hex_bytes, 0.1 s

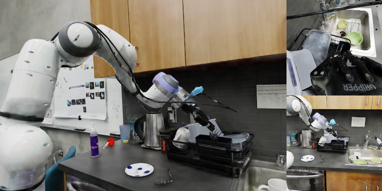R 301 175 776, 66 72 -21, -38 8 -92, 27. Camera 387, 0 2 100, 100 5 0

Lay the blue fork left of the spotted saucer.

7FF801826800800800B32
